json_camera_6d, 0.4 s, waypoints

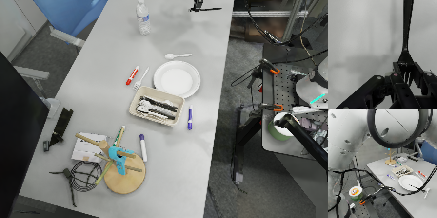R 174 -539 1175, 2 48 88, 8 87 -48, 25. Camera 893, -1 -47 -89
{"arm": {"position": [0.174, -0.539, 1.175], "rotation": [0.997, -0.076, 0.023, 0.078, 0.875, -0.478], "gripper": 0.025}}

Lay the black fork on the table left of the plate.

{"arm": {"position": [0.150, -0.419, 1.114], "rotation": [0.978, -0.193, 0.084, 0.210, 0.864, -0.458], "gripper": 0.000}}
